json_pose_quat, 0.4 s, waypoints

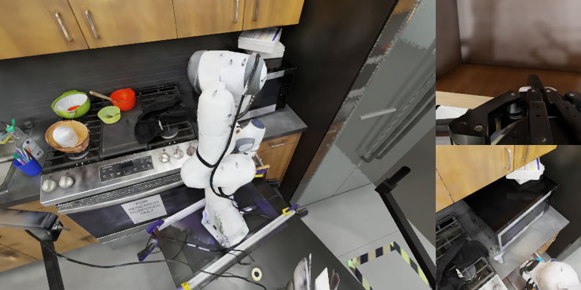R 228 144 97, -17 4 -98, 96 -23 -18, 0. Camera -222 -354 1039, 36 57 -74, 85 -53 0
{"arm": {"position": [0.228, 0.144, 0.097], "rotation": [0.068, -0.783, -0.616, 0.057], "gripper": 0.000}}

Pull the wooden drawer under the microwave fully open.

{"arm": {"position": [0.227, 0.136, 0.098], "rotation": [0.066, -0.783, -0.616, 0.057], "gripper": 0.001}}
